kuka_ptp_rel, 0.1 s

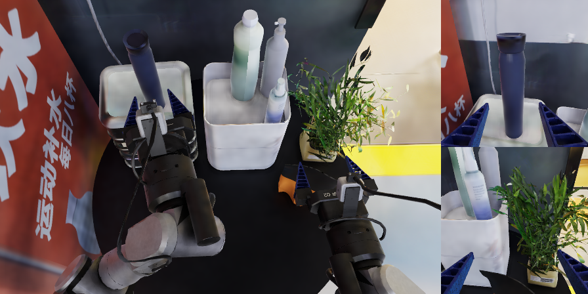R joints 1 -52 21 -142 17 48 -30, 439 -216 298, 97 14 -21, 15 -99 0, 103. L joints -43 16 -31 -127 -38 95 46, 516 143 446, 96 26 -8, 27 -96 0, 63. Camera 154 7 1059, 39 1 -92, 1 -100 0

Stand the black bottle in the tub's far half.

L: PTP_REL {A1 0.04, A2 -0.06, A3 -0.14, A4 -0.06, A5 0.00, A6 0.00, A7 0.02}
L: GRIP(62.5)
